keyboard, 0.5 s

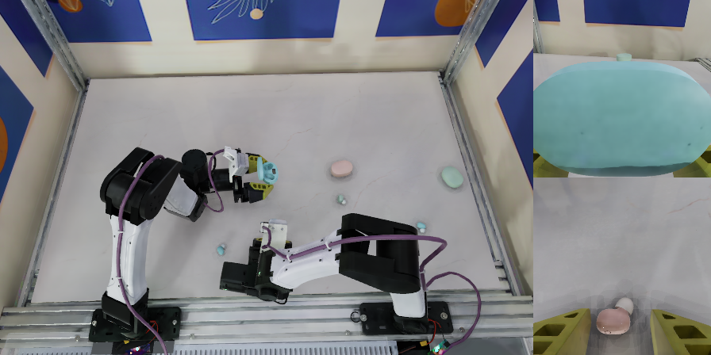R 1 940 363, 5 64 77, 100 3 -9, 38. L -9 863 509, 99 3 10, 10 -4 -99, 58. Camera 959, -1 86 51, 100 2 0

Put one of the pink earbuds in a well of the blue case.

R> x1 L> x9
